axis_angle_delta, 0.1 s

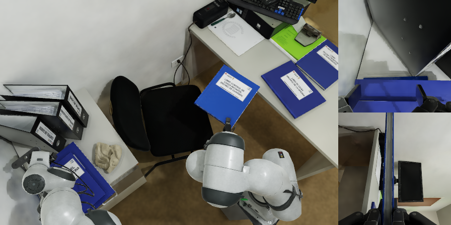R 340 -418 104, 66 -75 4, -1 3 100, 17. L 700 417 118, 53 6 -85, 10 -100 0, 89. Camera 137 105 1358, 31 -23 -92, -60 -80 0

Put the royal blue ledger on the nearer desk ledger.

right position: -1.9 -4.3 -1.2; rotation: -0.01 0.00 -1.00 5.5; gripper: 0.0
left position: 0.0 0.0 0.0
